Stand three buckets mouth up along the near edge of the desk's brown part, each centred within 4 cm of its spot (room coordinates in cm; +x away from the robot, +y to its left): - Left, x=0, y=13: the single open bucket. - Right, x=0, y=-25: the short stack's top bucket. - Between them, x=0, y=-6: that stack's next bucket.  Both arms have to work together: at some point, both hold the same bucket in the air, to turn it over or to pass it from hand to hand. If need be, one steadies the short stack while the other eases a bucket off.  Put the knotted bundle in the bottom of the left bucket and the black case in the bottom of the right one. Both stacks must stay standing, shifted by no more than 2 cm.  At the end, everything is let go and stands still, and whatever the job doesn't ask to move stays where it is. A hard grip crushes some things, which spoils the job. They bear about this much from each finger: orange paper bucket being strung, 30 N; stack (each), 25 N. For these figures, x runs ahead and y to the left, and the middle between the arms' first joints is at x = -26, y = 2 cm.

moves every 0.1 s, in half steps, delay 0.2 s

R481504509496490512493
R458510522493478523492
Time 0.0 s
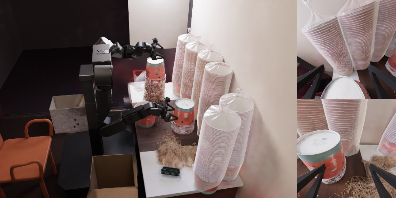C535 R545771602593534512514497401099e431785574 L527712712594531510501529404099e455729770

R453496522491474521488
R450496525491474523493
R447502529491474523490
R447500529491474523493
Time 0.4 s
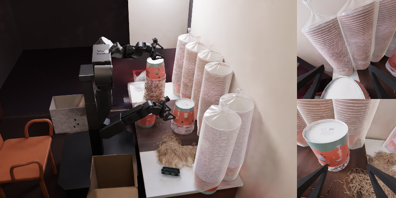C535 R539774604584550522527496404086e432783569 L527712712594531510501529404099e455729770

R448500527491474523489
R451498530491474521493
R452498528491474523490
R455494530493472521493
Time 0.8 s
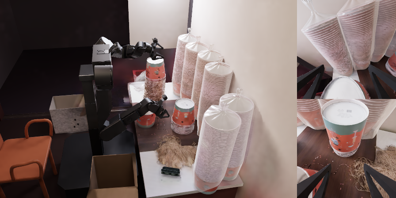C535 R528776609566568531545498411071e434781562 L527712712594531510501529404099e455729770

R458492528491474519489e543474450
R456496528491474521493e548468442
R456496524489472519490
R466496524494478515493
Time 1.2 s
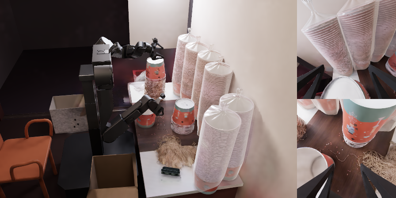C535 R518778614546581537560504420056e440777556 L527712712594531510501529404099e455729770

R470498524498482514500e557454441
R483498506493488505500e549452440
R485496506494488503493
R477498519499488508493
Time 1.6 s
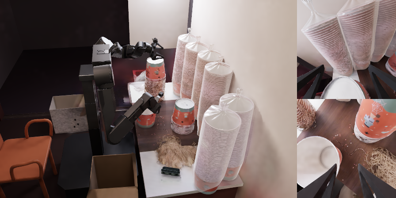C535 R512778617530588538569507428047e450770545 L527712712594531510501529404099e455729770

R479496517499490508500e533474478
R482496512497490506500e538466473
R483496506495488503500
R480498513499488508500
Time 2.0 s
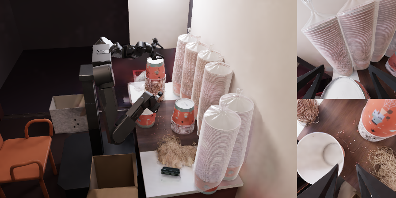C535 R509778619523590538572510432040e456765541 L527712712594531510501529404099e455729770

R482498514499492506500e531472484
R493496505e525476483
R494496499498494500500
R493498507
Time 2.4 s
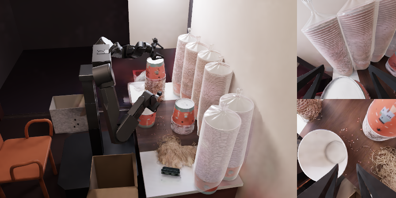C535 R507778620518591538574513434040e460762538 L527712712594531510501529404099e455729770

R495498505
R495498505
R495498505
R495498505
R495498503
R497500504
hold
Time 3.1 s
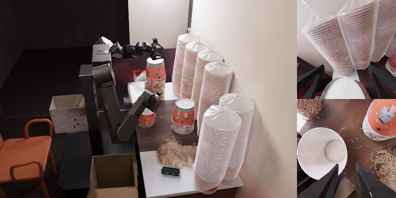C535 R507778620518591538575512435040e461760537 L527712712594531510501529404099e455729770

hold
R501504504
R503510508
R505512507e524478489
R507514505e533468482
R511516491492500499500
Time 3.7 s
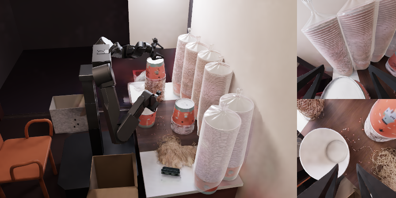C535 R506778624517589541576515436040e462759537 L527712712594531510501529404099e455729770

R511516491494502501500
R508518497496502501494e524476489
R514518500498504500494e530470488
R512516490494500501500
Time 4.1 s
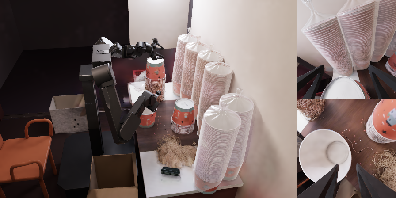C535 R506780624517590540576514437038e466756536 L527712712594531510501529404099e455729770

R510520489494502501500
R511520493
R511518495e523476491
R512520498e527472492
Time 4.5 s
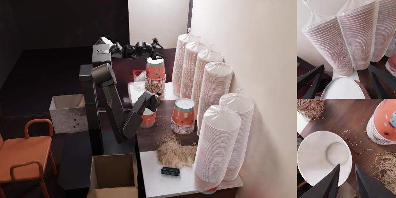C535 R507782625517590540577513437034e469753535 L527712712594531510501529404099e455729770

R512518490494502501500
R512520488496504501500
R509522493
R507524495e512488498
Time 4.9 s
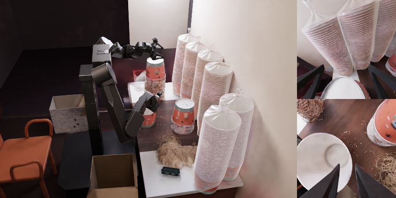C535 R508783627518590540577513437034e473751535 L527712712594531510501529404099e455729770

R507522493e515484496
R509518491494502501496
R516520488494504499500
R509520491
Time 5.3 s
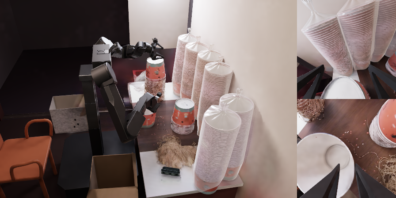C535 R508786628517590541577514437033e474750535 L527712712594531510501529404099e455729770

R511520493
R511520495
R508520497e510492501
R506516497e510492499
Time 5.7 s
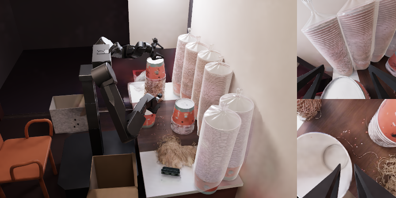C535 R509789628517590539576513437030e475750535 L527712712594531510501529404099e455729770

R509508493
R510506489
R510506489
R509506491
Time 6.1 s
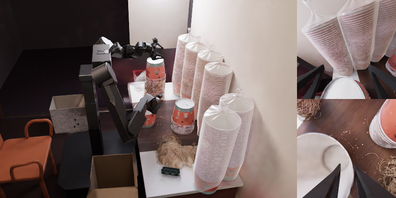C535 R509790629517590540577513437030e476750536 L527712712594531510501529404099e455729770

R509506491
R507504493
R505502495
R503502494
R503502496
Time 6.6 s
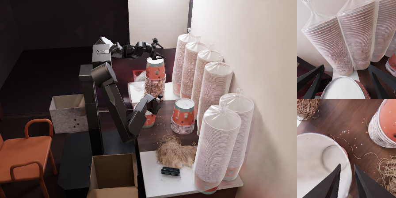C535 R510790628518590539576512436030e476749536 L527712712594531510501529404099e455729770

R501502496
hold
hold
hold
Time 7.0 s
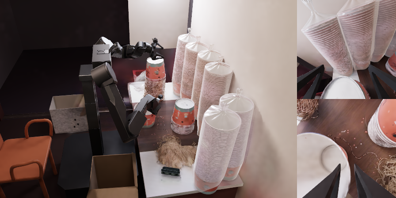C535 R510790628518591538576512436030e476749536 L527712712594531510501529404099e455729770

R500500500500500500476
R500500500500500500476
R500500500500500500490
hold
hold
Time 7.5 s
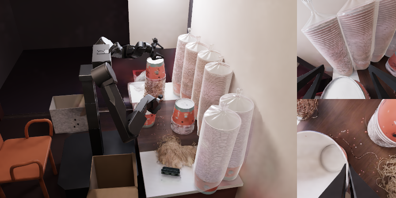C535 R510790628518591538576512436005e476749536 L527712712594531510501529404099e455729770

hold
R498474514500500500507 L504506482503508506500
R494446527 L509510465504514513500
R495442538506496497500 L508502469503512508500
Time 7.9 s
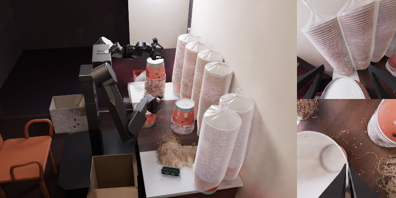C535 R510790627517591537575512435005e477749536 L527713711594532509499529404099e455729770

R489460565511494495500 L513504463503514510491e531474494
R484486570e543514556 L514514458506516517491e533466495
R477488590506494499500e555514572 L518506456508518513491
R480490582502492498500 L519510452506518515500
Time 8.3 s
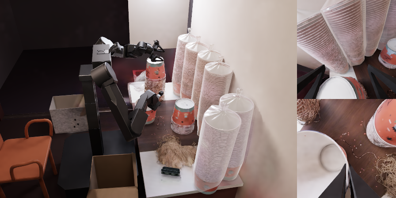C535 R509785634518591537573513433005e482751543 L528716703590543499484532406090e460726768

R481494580 L519514450506518517493
R482496582 L519510448506520517495e542460486
R487496581e547502579 L519508452506518515493e540450489
R487496579e550492578 L520506458508516515500
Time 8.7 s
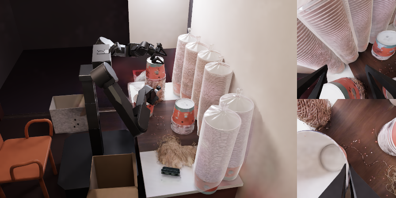C535 R506784647517591538575513435005e489754554 L529719694584553489468532411083e466722766

R487494575 L519514452506518517493
R483498578 L519514448506518517495e542462478
R483510566 L519510452506518517493e541448480
R491518553e525490554 L522504457510518514500
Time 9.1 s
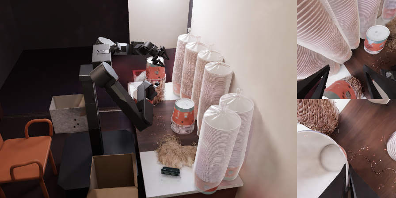C535 R504784663517591538575513435005e497754569 L531723683572566479449530419073e474715763

R496528528e520484527 L521510452508518515493
R500528512 L519516448506518517495e541460469
R497524508 L521510452506516517493e538448471
R493520505 L524506459510516514500
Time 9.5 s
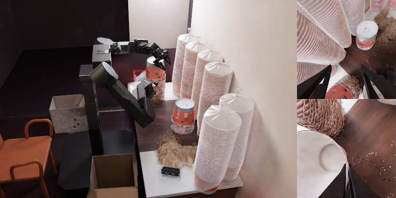C535 R504788669518590539576512436005e500754576 L533725673560575472434526429064e481708758

R489514505500500502519 L523510453506518515493
R485510504500500502519e507492505 L519516450505518519495e538460459
R487506504502498502512e511488506 L523510453508516517493e536448459
R491500505 L528504457510514514500
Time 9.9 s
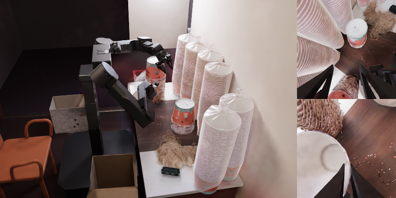C535 R504790669518590538574513434022e500754577 L535728663545583467421519441055e488701752

R497466492 L522508459506512515493
R491440477 L517512466506510513495e525466463
R490422470 L518506470505510511500e521456467
R492442485505496497500e532454490 L518498484506506503500
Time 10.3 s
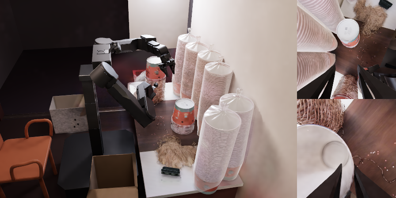C535 R502790667516592536575513435024e501752576 L537730656534588467414514451047e493696745

R497452477518494490500e508466455 L516506474503508508495
R498452459527490484500 L511514461506516515495
R495460433528492488500 L519512448508516517493e534462432
R491464436529492492500 L522510446508516517500e530454428
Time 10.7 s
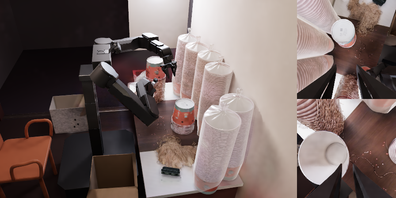C535 R503778663522587544577512438024e504745569 L539731651525591467409510459043e496690739

R494460443530492490500 L532506460510514512493
R498458441530494488500 L528514459508514515495
R500460439530494488505 L522522461507516519493
R499464437528494490505 L522524461507514519495e521474420
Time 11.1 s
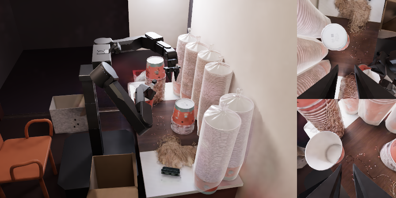C535 R504770651526573563583516446024e493741545 L540734641508595469403500474034e502685726

R503464438526496489500e424456409 L523528463508510515495e517470420
R503464438526496487500e425452419 L530528474515508506500
R504466440528496490500 L523528469509502505500
R509472435526496489500 L518540470512498504500e508490430
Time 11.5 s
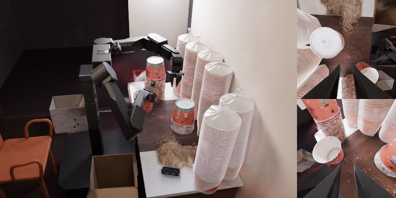C535 R505761639528555579588518456028e479731526 L542739633492597475401489487027e506683712

R519476434524500487500 L509550477514500504500e505492434
R518480432523500491500 L514550486518500499500
R512492459512500498500 L514520490506498497500
R518496460508504497505 L509524491506500499500
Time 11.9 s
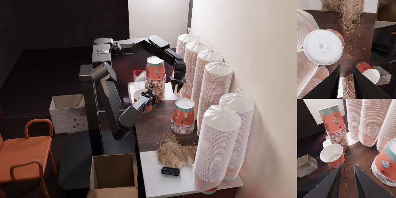C535 R505752628527533591593517466028e467719514 L544747628489598483402486487026e508683700

R506480469519498495505 L507534495508500501500e499498462
R510488457513500494500 L504540488508500503500e500500454
R514498470506502497500 L503524494508502499500
R509500479506502499500 L507512495504498499500
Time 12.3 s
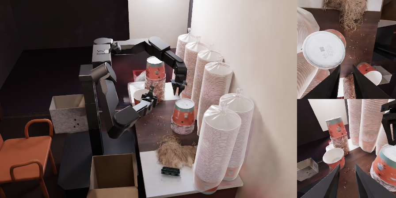C535 R506748620526520595594516471032e462712510 L545754627488599489402487488026e508683694

R505494480510500497500 L506514497
R505496477506500497500 L505516493504500501500
R509498479506502499500 L501518492e498500471
R506496483506502499500 L499520492504500501500e498498471
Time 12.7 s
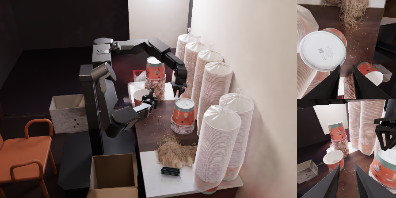C535 R507746617525514596595515473032e461709509 L546755626489599490402488487026e508683690

R504498482506500499500 L502516498506500499500
R504496482506500499500 L505508493504500499500
R508500483504502499500 L505508495
R503502490 L503506494
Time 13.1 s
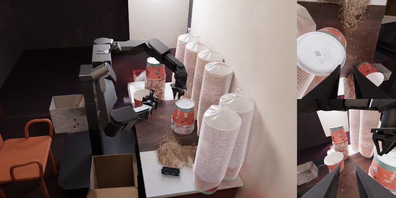C535 R507745614524509597596514475032e460707509 L546758626488599492402487487026e508684687

R503504494 L501506496
L501506496
L501506496
L501506496
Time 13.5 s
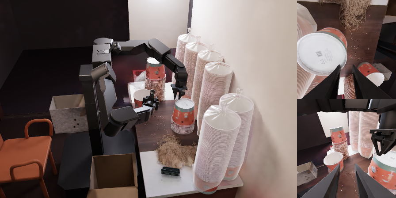C535 R508744613524508597596514475032e459707508 L546758625488599493402487487026e508684686

L499504496
hold
hold
hold
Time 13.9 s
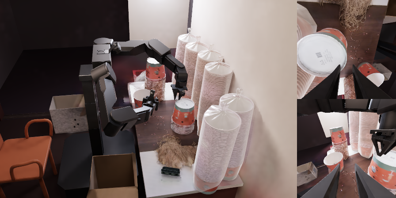C535 R508745613525508597596514474032e459707508 L546759625488599493402487487026e508684685

hold
L500506500
L500512498
L500514498
L501514496
L503512496
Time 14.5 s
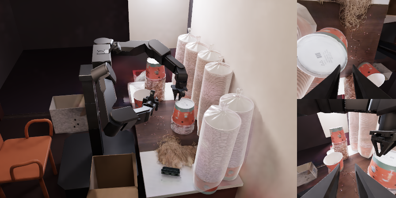C535 R508745613525508597596514474032e459707508 L546761625488599493402487487026e508685684

L503512496
L503512496
L502508498
hold
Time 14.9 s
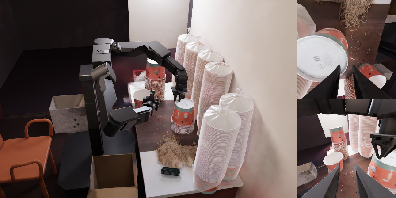C535 R508745613525508597596514474032e459707508 L546763624488599493402487487026e508687683

hold
hold
L503502496486498496500
L503504494473496494500
L495502509484498500500
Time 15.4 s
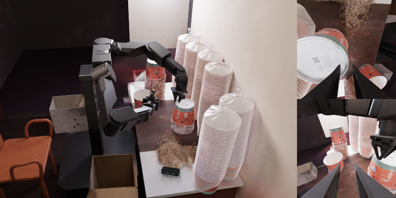C535 R508745613525508597596514474032e459707508 L547764623489599491402488486026e508688683

L495502520
L494500503
L492500501
L492500501
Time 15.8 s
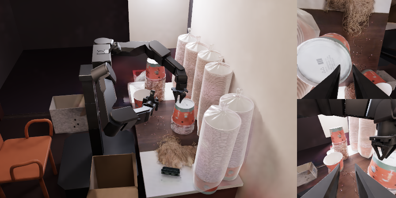C535 R508745613525508597596514474032e459707508 L548764623492598482402489485026e509688687

L492500501
L496498501
L499500504
L501500504
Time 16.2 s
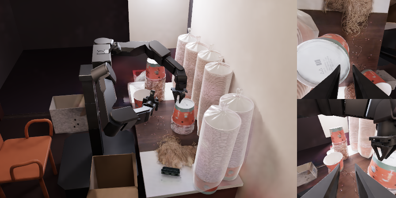C535 R508745613525508597596514474032e459707508 L547764623491598482402489486026e509688688

L501500504
hold
hold
hold
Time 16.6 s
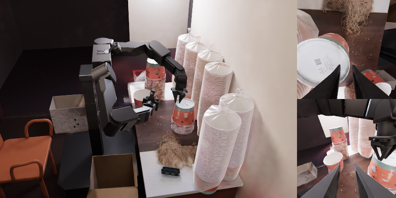C535 R508745613525508597596514474032e459707508 L547764623491598482402489486026e509688688

hold
L500506502498500500495
L498510502498500502495
L499514504
L500512500
L506510501
L506510501
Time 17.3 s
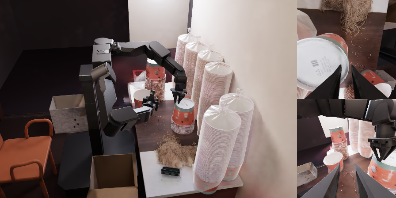C535 R508745613525508597596514474032e459707508 L546766623490598481402487487022e509689689

L504512499e501520504
L506512501e501522504
L500500500500500500500
L500500500500500500500
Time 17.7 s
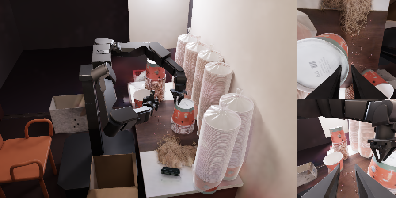C535 R508745613525508597596514474032e459707508 L546767623490598481401488488022e509691689

hold
L504500503
L504500503
L504500503
L504500503500498500495
L504500503500498500495
L504500503500500498492
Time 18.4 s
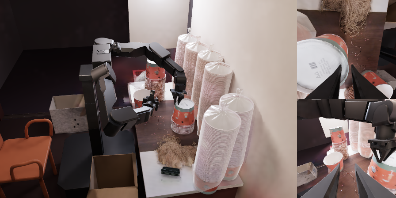C535 R508745613525508597596514474032e459706508 L546767623490598481402488488021e509692689

L504500503500500498492
L502500502502500500494
L502498500500500500495
hold
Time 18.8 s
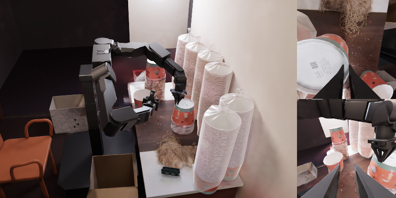C535 R508745613525508597596514474032e459706508 L546767623490598481402488488009e509692690

hold
hold
hold
hold
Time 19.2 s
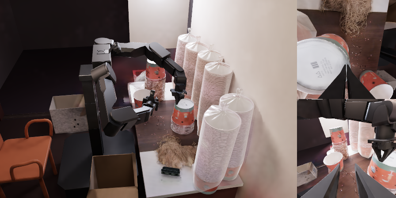C535 R508745613525508597596514474032e459706508 L546767623490598481402488488002e509692690

L500500498500500500496
hold
hold
L498500498500500500506
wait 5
R502494488509498495500 L502486500
R504488474517496492500 L504474499
R511494463515500494500 L505450497
R513494461513500492500 L509426493
